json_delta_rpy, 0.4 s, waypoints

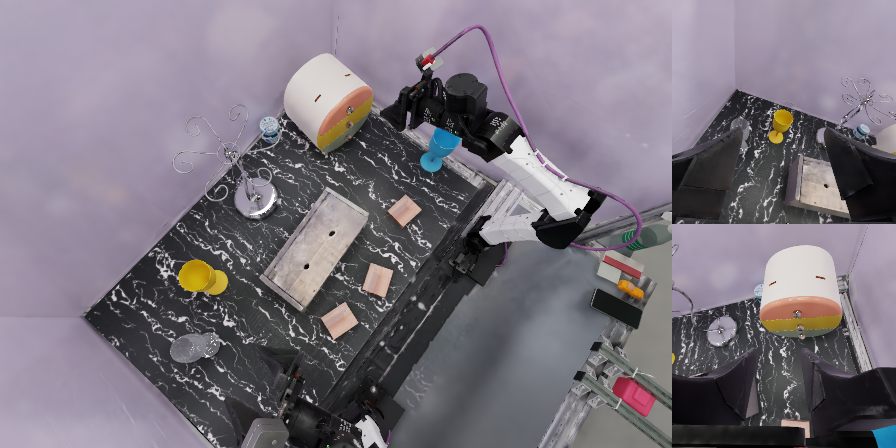R 401 -314 368, 95 -6 -32, -13 -97 -20, 50. L 265 311 479, 98 22 2, 21 -94 26, 91. Camera 207 161 1056, 16 -23 -96, -79 -62 1

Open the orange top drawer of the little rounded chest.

{"right": {"position": {"x": 77.7, "y": -17.2, "z": -138.3}, "rotation": {"roll": -8.6, "pitch": 22.2, "yaw": -1.3}}}
